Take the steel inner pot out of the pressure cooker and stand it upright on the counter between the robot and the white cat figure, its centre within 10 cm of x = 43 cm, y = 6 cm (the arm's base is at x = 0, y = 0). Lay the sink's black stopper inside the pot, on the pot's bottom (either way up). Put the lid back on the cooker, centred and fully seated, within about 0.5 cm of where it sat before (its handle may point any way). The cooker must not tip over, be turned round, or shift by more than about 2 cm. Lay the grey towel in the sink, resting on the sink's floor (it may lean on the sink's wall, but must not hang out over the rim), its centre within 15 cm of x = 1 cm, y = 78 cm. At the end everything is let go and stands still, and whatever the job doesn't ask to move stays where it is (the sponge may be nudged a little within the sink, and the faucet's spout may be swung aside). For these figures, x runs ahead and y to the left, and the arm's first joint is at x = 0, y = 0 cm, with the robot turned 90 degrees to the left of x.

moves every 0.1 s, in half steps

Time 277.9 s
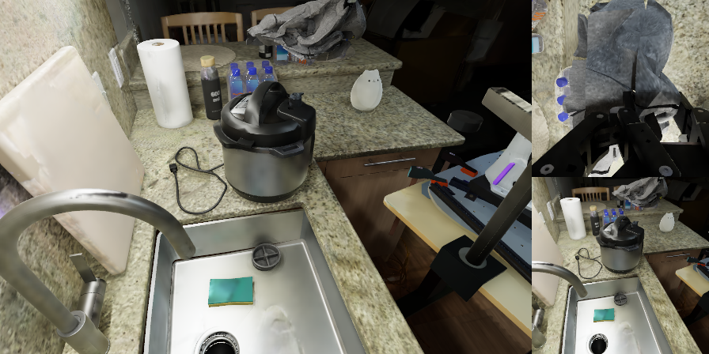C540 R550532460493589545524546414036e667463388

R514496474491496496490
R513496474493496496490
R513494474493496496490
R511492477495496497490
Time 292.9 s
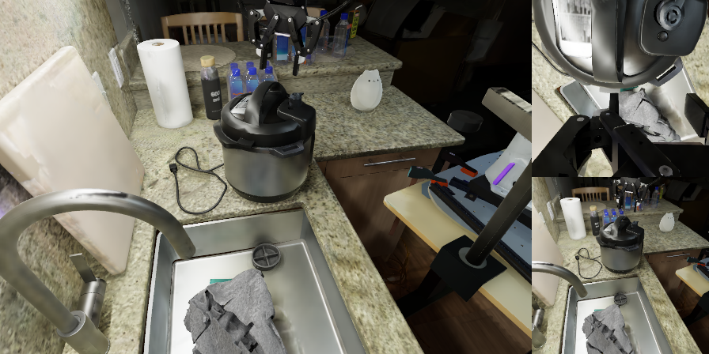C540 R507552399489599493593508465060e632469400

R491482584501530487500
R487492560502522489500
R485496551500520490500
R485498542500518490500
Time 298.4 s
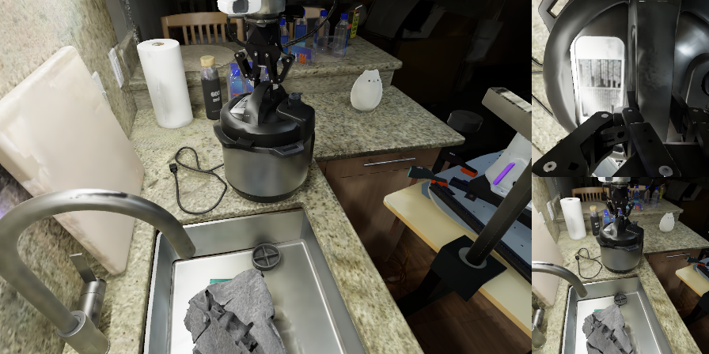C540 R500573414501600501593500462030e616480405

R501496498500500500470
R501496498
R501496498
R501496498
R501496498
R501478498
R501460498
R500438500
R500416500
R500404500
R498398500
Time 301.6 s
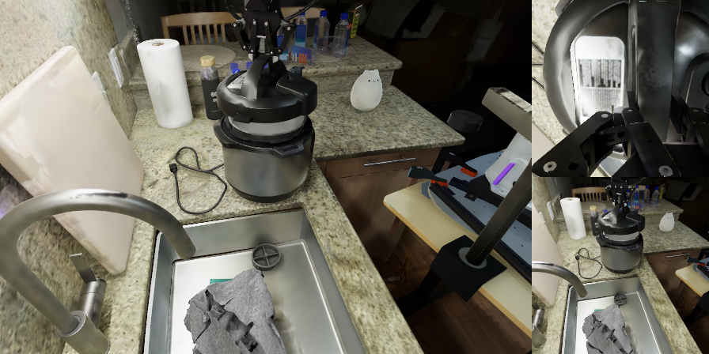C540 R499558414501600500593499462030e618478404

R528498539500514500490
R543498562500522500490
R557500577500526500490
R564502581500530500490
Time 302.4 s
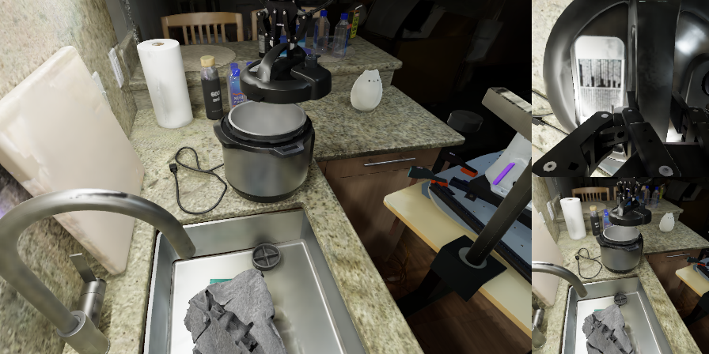C540 R512556435503600499581497441030e625474408

R557506577503530505490
R555508577503530505490
R555506577501530506490
R555506577501530506490
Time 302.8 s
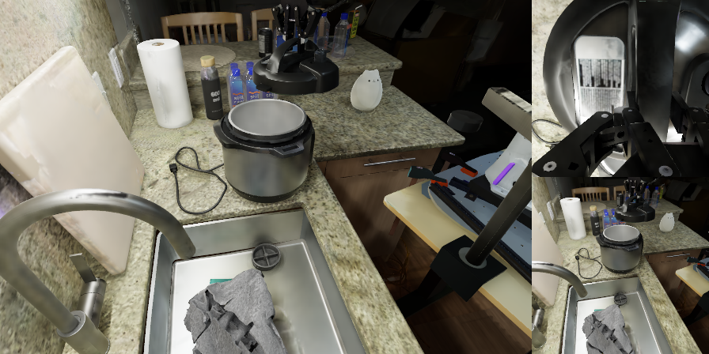C540 R520557448503600499572497430030e630472410

R553506578503532505490
R553508576503532505490
R550512574503532505490
R550522574504532507490
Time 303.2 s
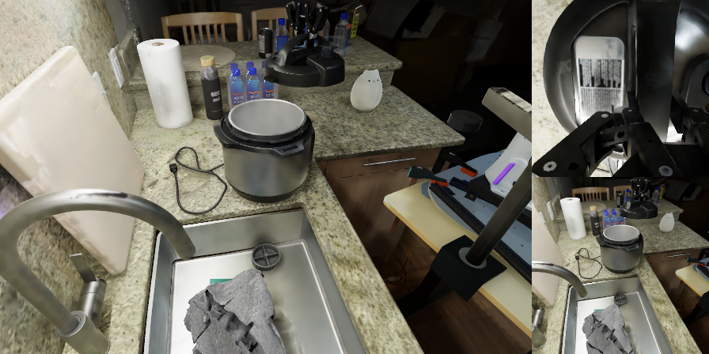C540 R528557460503600499560497420030e633470411

R548530575504534507490
R547544569503534505490
R544554564503534505490
R538566555503534505490
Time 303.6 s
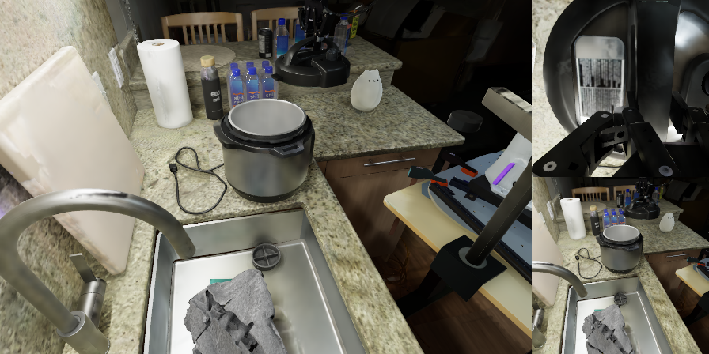C540 R535563471503600498546497411030e635470413

R529576547505534505490
R521588536505532503490
R513596530505528503490
R507604519503526503490
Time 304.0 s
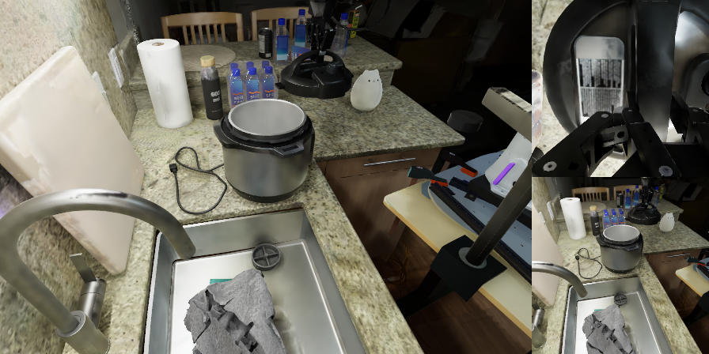C540 R539574476503600498532498405030e634471415

R502606516503524503490
R498606511505522503490
R498604509505522503490
R497602507505520505490
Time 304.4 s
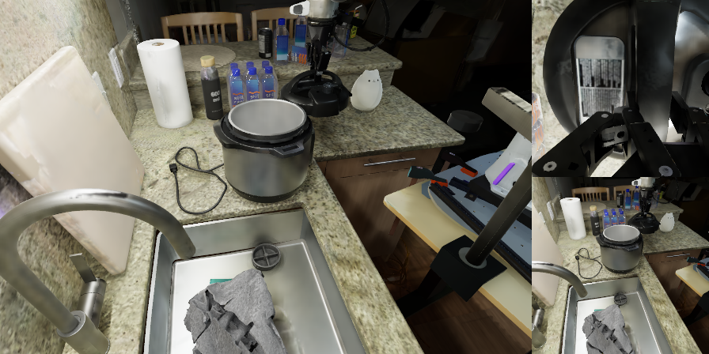C540 R540587477503600498523497403030e630473417

R497602505505520505490
R497602505505520503490
R499598504505520503490
R497574503505514503490
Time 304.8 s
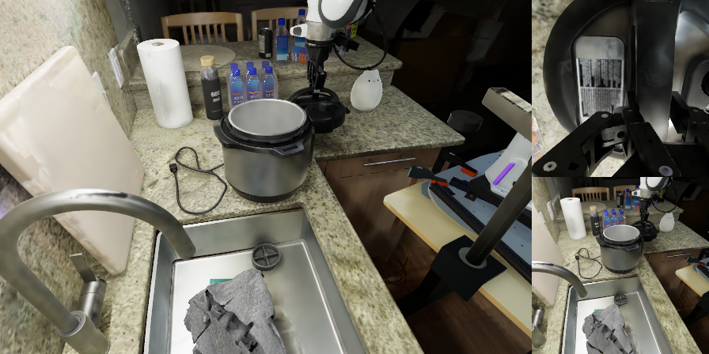C540 R540603477502600498512498401030e624478420

R497564503505512503490
R497556503505510503490
R496550501505510503490
R498540500505508503490
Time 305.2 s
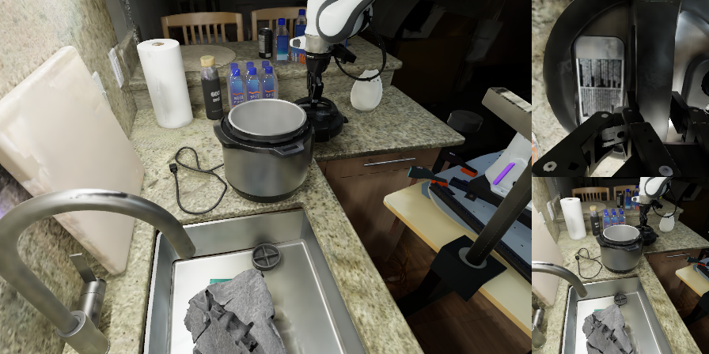C540 R540611478502600498507498400030e621481422

R498538499505506503490
R498534499505504503490
R498530499
R500524498
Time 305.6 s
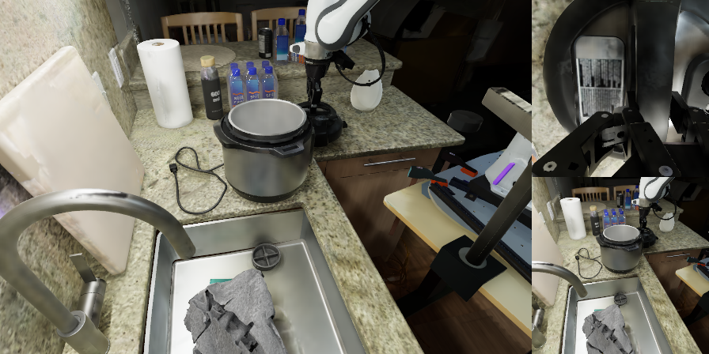C540 R540615478502600498505498400030e619482423

R500524498
R499524496
R499526496
R499526496
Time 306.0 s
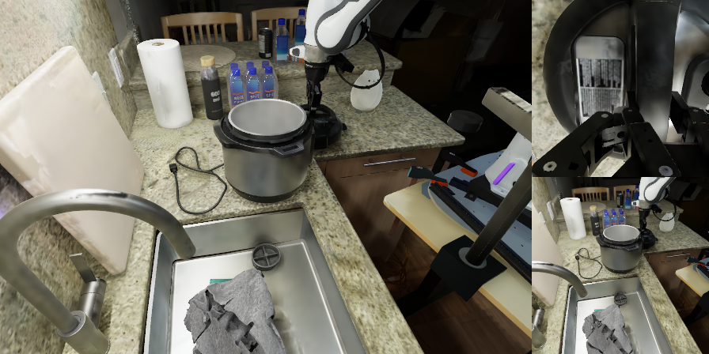C540 R539617478502600498505498400030e618483424

R500520498
R500514498
R500510498
R500508498
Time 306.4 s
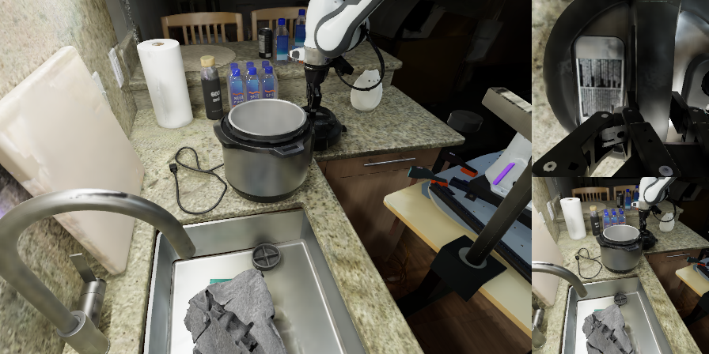C540 R539619478502600498505498400030e618484424

R500508498
R501506498
R503506495
R503502497
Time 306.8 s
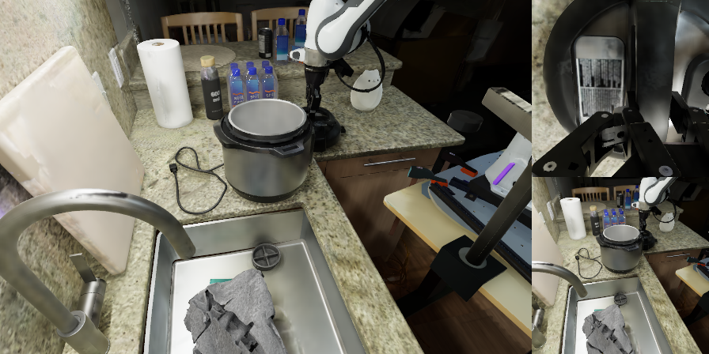C540 R539619477501600500504500400030e618484424

R504502499
R504502499
R504502499
R504502499
R504502499
R504502499
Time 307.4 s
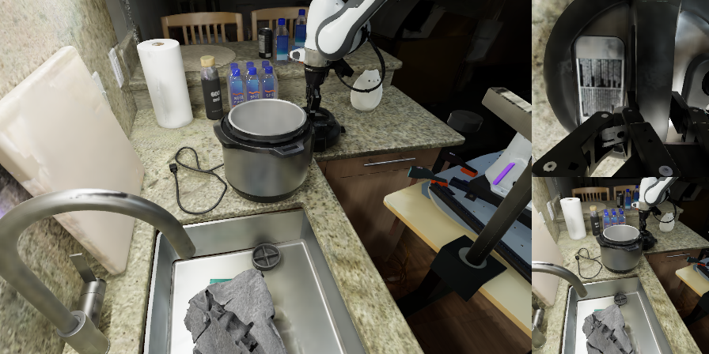C540 R539619477500600500504500400030e617484424

R504502499
R504502499
R504502499
R504502499500498498525
R504502499500498498525
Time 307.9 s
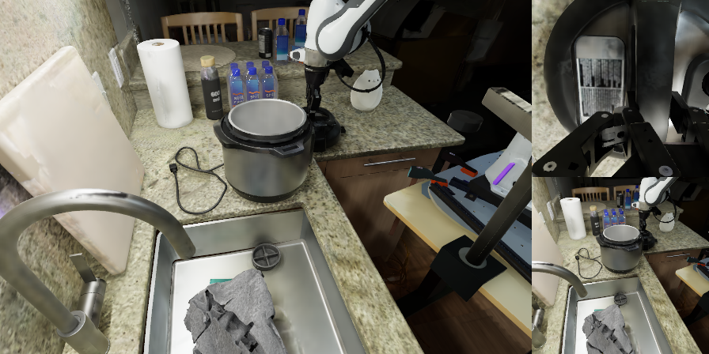C540 R539619477500600500504500400034e618484424

R504502499500498498525
R504502501500498498518
R504504501500500498509
R505504503
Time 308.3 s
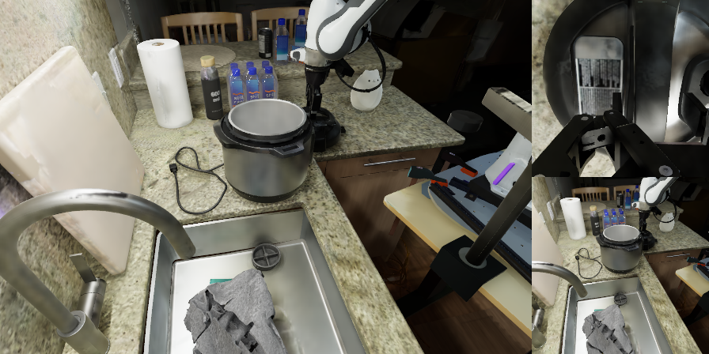C540 R539619477500600500504500400055e618483423

R502504501
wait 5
R500478502
R500456502
R495414495502502500500
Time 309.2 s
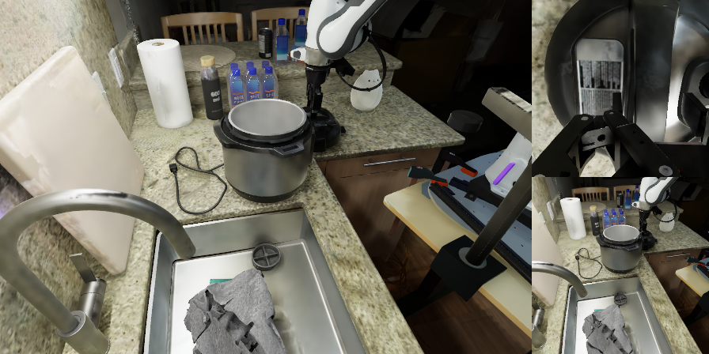C540 R540617477501600500505500400055e619482423

R489376490
R480352474510506500500
R472342461516510500500
R467346448520512499500
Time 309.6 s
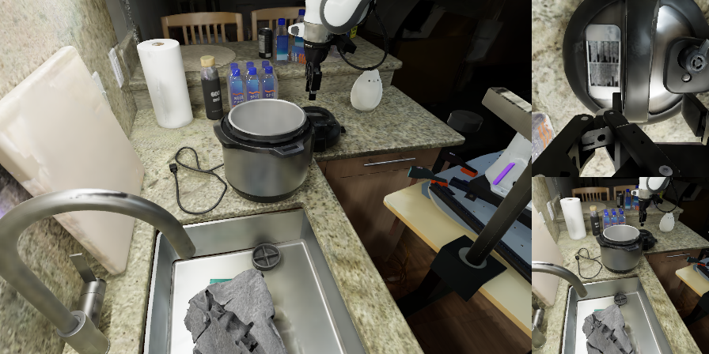C540 R536598475501600506503506400055e626476417

R465354440522514499500
R463376437520514499500
R461396437520514499500
R457422438518512500487
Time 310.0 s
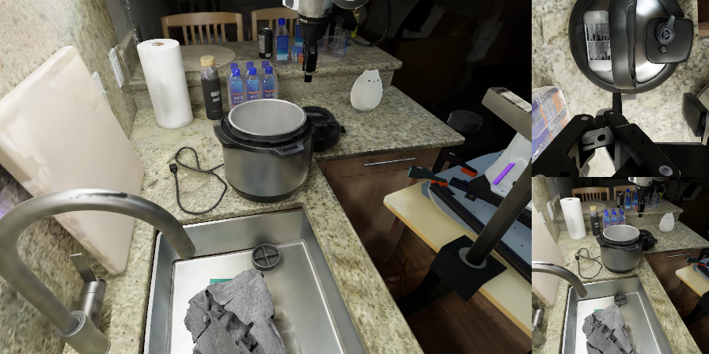C540 R530579465502598517497517402054e632471410

R453442439518512498487
R448462436516512498489
R443474433516512498500
R439486432514510499500
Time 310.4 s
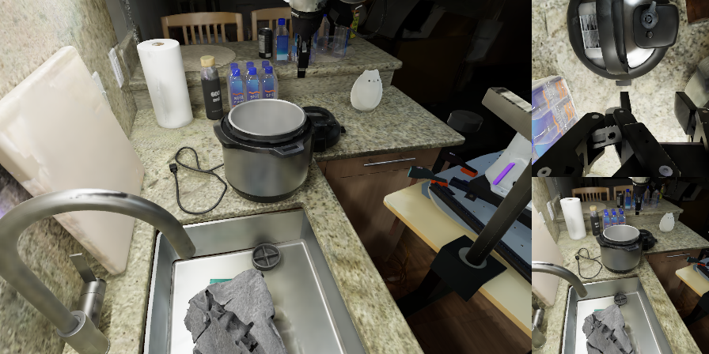C540 R524573455504597526492526404042e632470406

R435496431514510499500
R433504434514510499500
R431508434514510499500
R429510432514510497500
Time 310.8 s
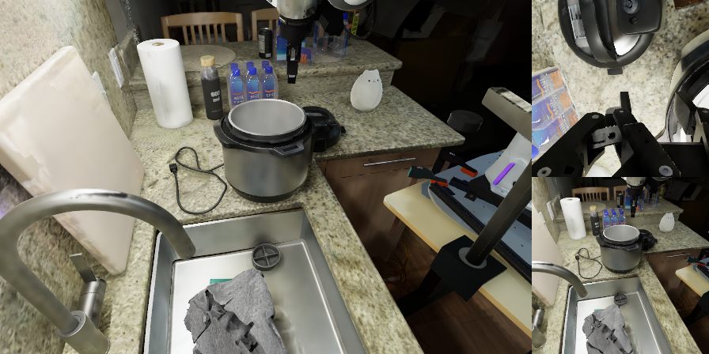C540 R517573444505594533489533406042e628472403

R431510434514508497500
R443508452510506498500
R447508459508506498500
R453506466508506498500
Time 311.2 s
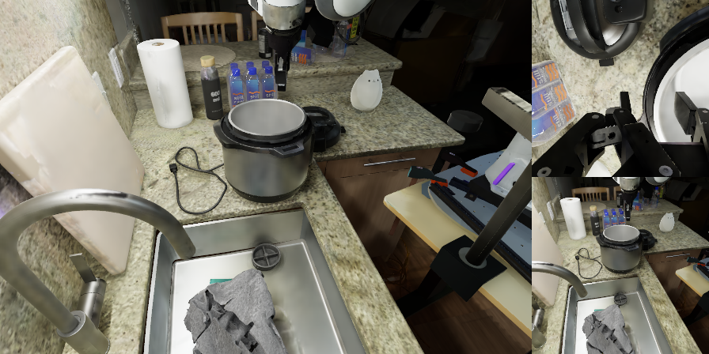C540 R511574436507592538487538409042e622475400

R457506467508506498500
R459506466506506499500
R464506469506504499500
R467506475
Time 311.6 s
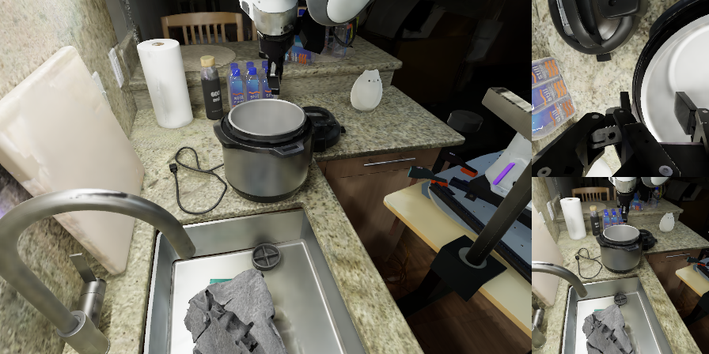C540 R507574431508591541485541410042e618477399

R470506478
R473504480502504500500
R475504479
R474504477504504499500
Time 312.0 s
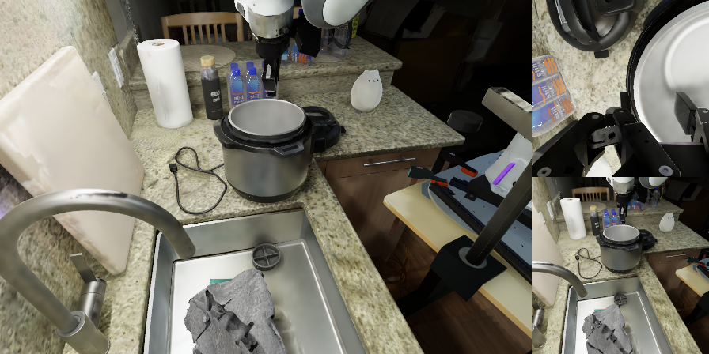C540 R505574429508590542484543411042e616479398

R479506480
R482506486
R485506489
R486504493
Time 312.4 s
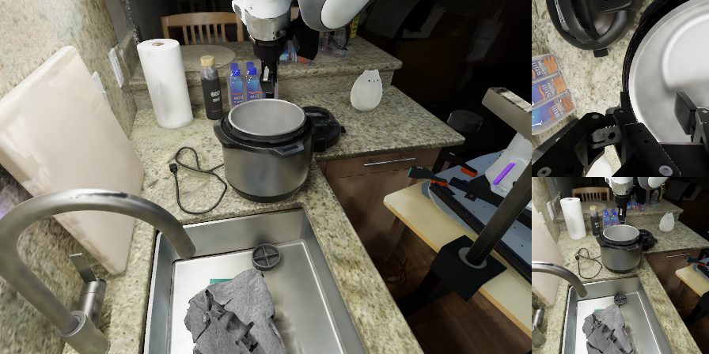C540 R504574428508590543483544412042e615480397

R488504494
R488504493
R490504494
R493504496
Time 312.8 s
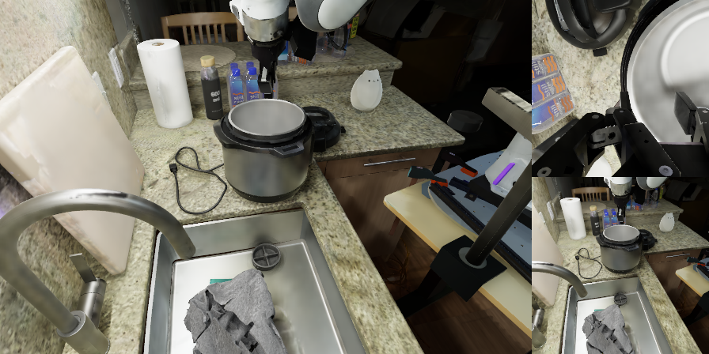C540 R503575427509590543483544412042e614480397

R495502497
hold
hold
hold
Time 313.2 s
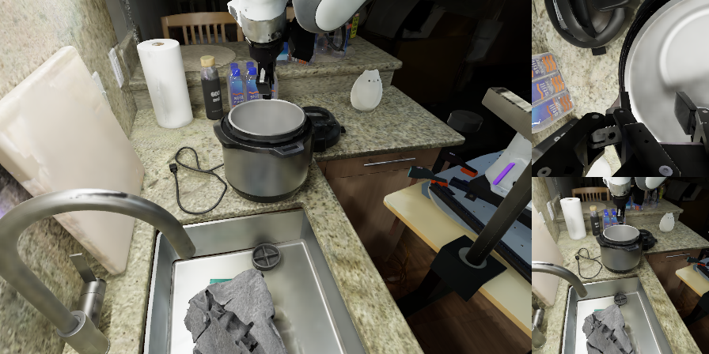C540 R502575427509590543483544412042e613481397

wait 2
R507518513506500499500
R512536524514500497500
R516558535518500496500
R520574541518500496500
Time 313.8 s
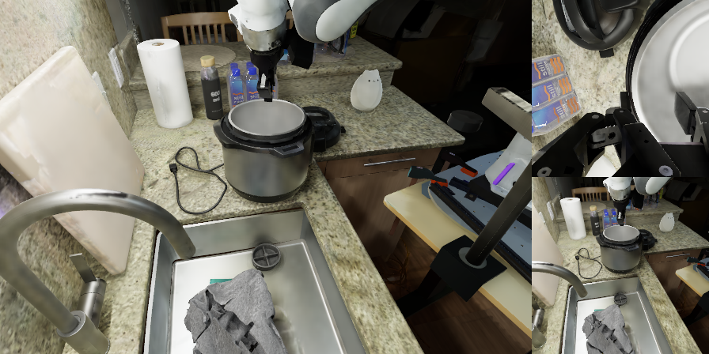C540 R503579430511587548484550415042e612482397

R515574540512498499500
R509566537507498503500
R505550530
R503536522499496504500
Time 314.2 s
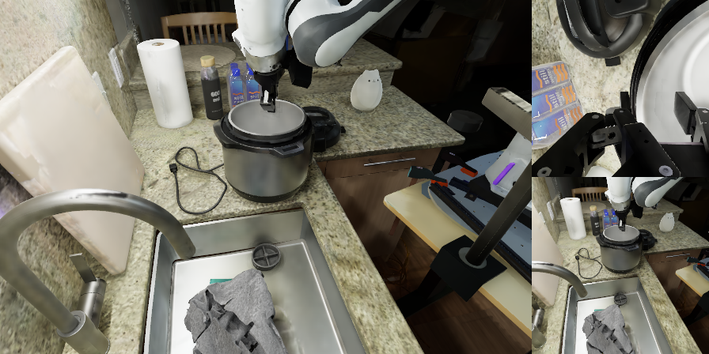C540 R505588435513584552484554417042e609485398

R502528518499496504500
R501524514499496506500
R500520510499496506500
R501516506499496504500
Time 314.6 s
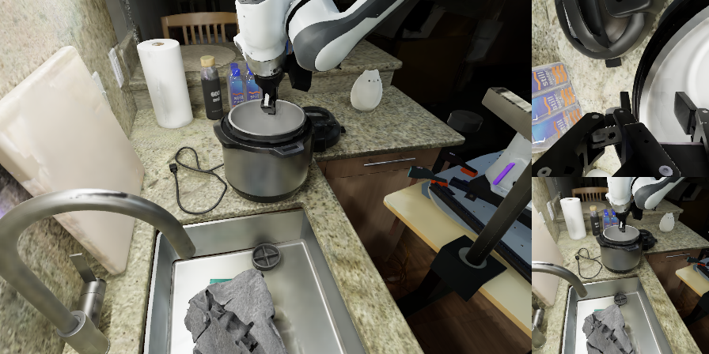C540 R505590437513584552484554417042e608486399

R501512504499496504500
R500508502499496504500
R499508502499496504500
R499508502499496504500
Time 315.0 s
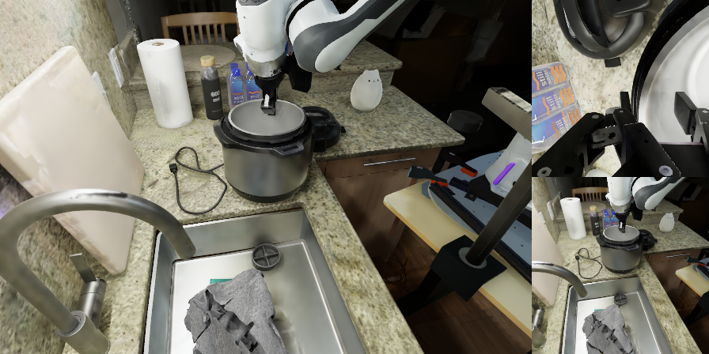C540 R505591437513585552484553417042e608486399

R500506502499496504460
R502502501500496502460
R504498499500498502461
R505494497500498502470
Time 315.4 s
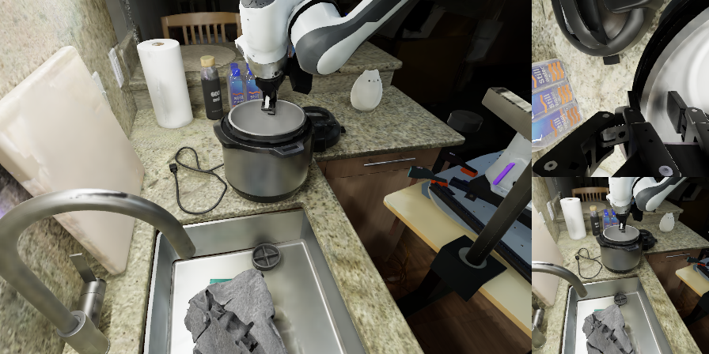C540 R505592438510585552484553416029e609486399

R505494497500500500472
R503496497500500500472
R504500499500500500472
hold
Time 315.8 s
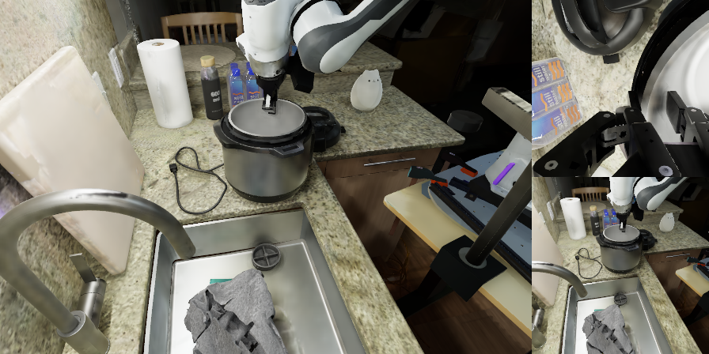C540 R505591437510585552484553416028e609485399

R502502501
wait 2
R502494501494502499490
R502484500488502501490
R502472500476502504490
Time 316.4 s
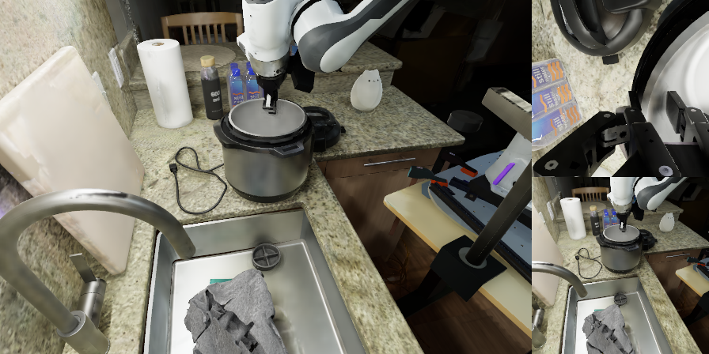C540 R505591437510586550484551416027e610484399

R500462498464500504490
R498454500452498507474
R498448500447498510477
R499444502443498511480
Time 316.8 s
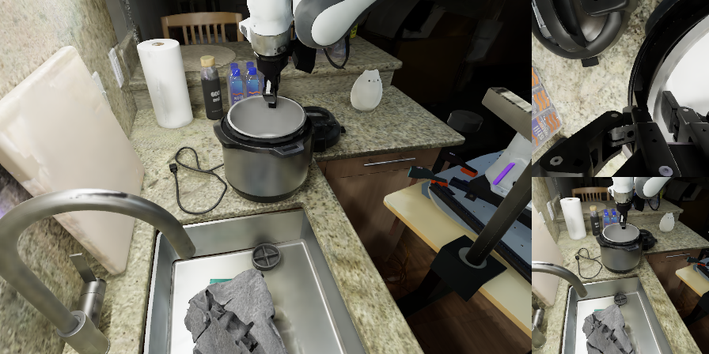C540 R505587436507595530480531407016e613482403

R499442504443496511483
R499436506444494513485
R499428506445494513488
R499422504445492513489
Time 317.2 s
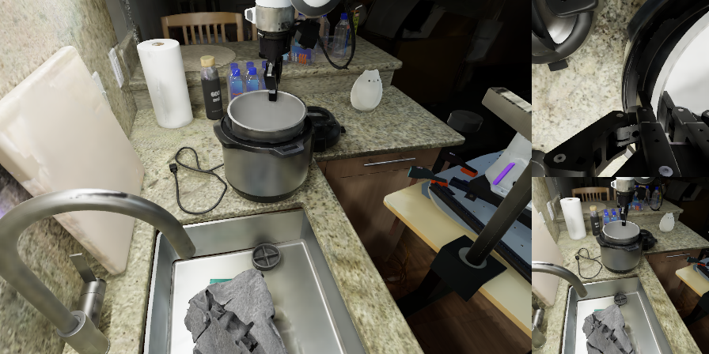C540 R506583436502600502479503402010e617480409

R497418497444494513490
R494414491442494514490
R489412486442494514490
R486394485449492512490
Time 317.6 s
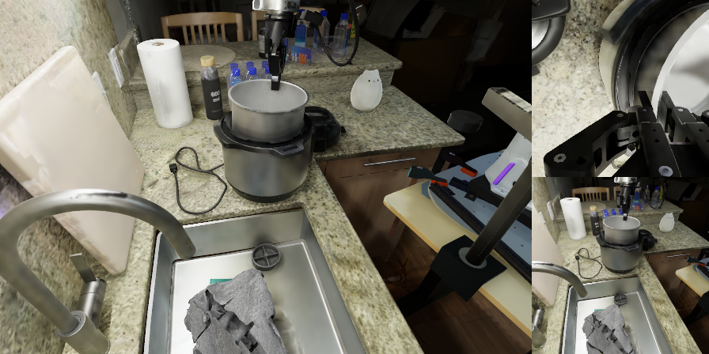C540 R507577436497598480478480405010e620479414

R484378485460492512490
R481354488472492511490
R481338490479492509490
R483344490483494508490
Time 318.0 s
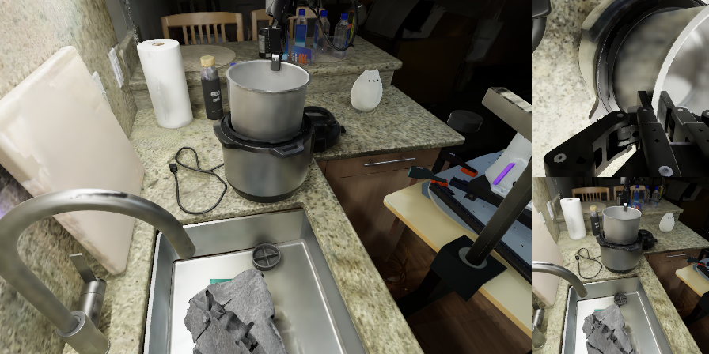C540 R507565435496594467479467408010e621478416

R484356492488494509490
R485394489487496507490
R484428485487498505490
R484450483487498505490
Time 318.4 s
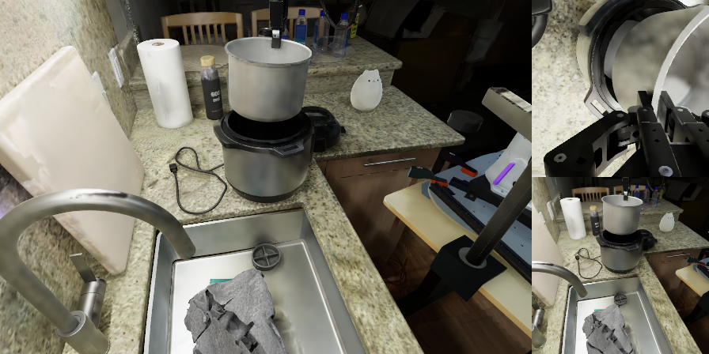C540 R507552437495594466481466408010e623477416

R484460483487498505490
R484462483489498505490
R484462483489498505490
R483464488491498504490
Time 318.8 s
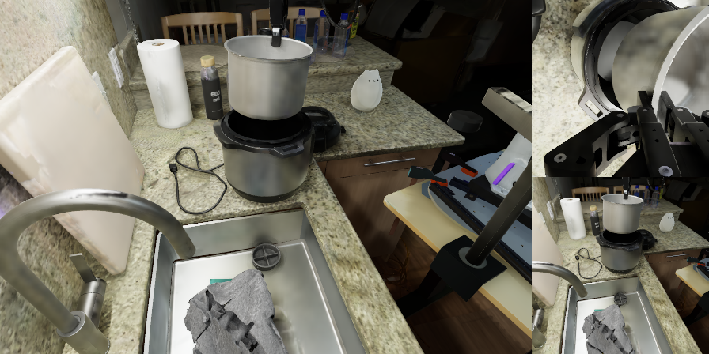C540 R507550435495593463482463409010e623477416

R485472495493498506490
R488482501
R492494502
R496502501
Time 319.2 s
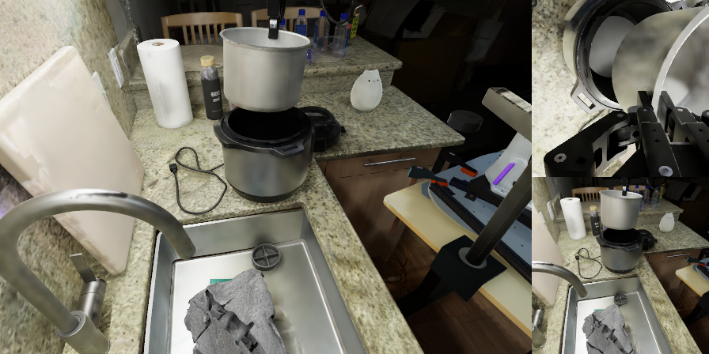C540 R505546435493592461482460410010e623478417

R498504499
R500504500
hold
hold
